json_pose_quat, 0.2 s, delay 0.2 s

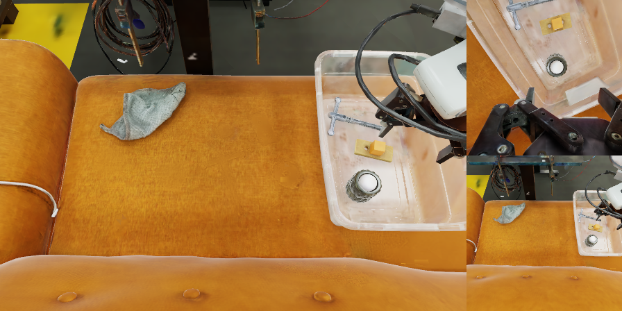R 506 379 235, -5 1 -100, 50 86 -2, 87. Camera 730 95 657, -44 0 -90, 1 100 0
{"arm": {"position": [0.506, 0.379, 0.235], "rotation": [0.027, -0.260, -0.965, 0.003], "gripper": 0.087}}

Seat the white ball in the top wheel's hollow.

{"arm": {"position": [0.506, 0.379, 0.233], "gripper": 0.086}}
